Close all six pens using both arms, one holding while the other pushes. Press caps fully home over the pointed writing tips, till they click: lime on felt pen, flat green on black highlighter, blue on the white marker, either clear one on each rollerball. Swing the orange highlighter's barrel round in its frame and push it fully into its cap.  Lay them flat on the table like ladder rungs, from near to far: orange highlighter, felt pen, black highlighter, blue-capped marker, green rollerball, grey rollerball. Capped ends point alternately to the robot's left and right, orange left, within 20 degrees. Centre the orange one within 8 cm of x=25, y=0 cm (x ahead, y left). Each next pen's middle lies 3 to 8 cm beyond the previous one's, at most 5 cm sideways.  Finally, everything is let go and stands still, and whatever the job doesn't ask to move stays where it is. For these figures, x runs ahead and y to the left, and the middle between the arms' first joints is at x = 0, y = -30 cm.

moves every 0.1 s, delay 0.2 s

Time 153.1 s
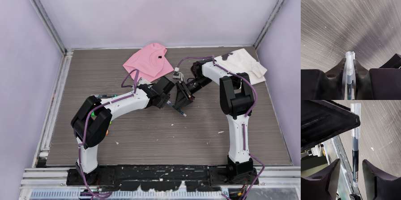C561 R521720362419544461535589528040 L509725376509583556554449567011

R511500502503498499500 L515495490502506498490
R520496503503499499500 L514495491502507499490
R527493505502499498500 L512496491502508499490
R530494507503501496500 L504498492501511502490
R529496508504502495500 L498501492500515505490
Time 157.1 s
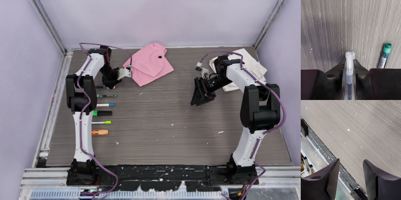C561 R541716364428568490565572524041 L441742405527596499508497400012

L508498500500502498490
L505498499
L503498499
hold
L497498501
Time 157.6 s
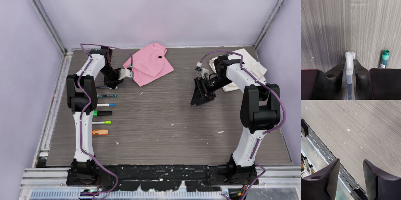C561 R541716364428568490565572524041 L444742405532595499505498400012

L497498501
L498498502
L498498501
L498498501
L498499502
L498498502
L499498501
L498499500
L498501499
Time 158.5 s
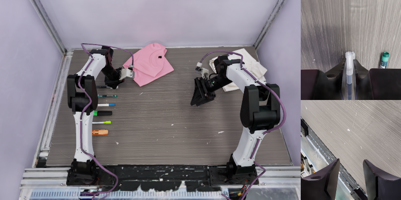C561 R541716364428568490565572524041 L445742405532595500504498400012

L499501499
hold
hold
L500501499500500500526
L500500499500500499526
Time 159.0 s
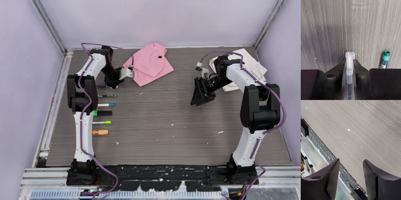C561 R541716364427568490565572524041 L444742405531595500504498400012

L500501499500500499523
hold
L500495497499500500500
L500490495
L500478496
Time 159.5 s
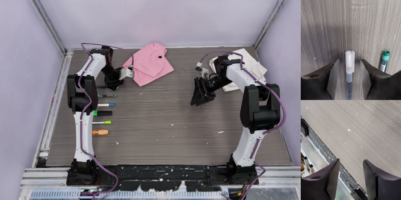C561 R541716364427568490565572524041 L444742405531595500504498400036

L500467499501500499500
L501457503506500499500
L501455503510500499500
L501454498513500498500
L501453495516500498500
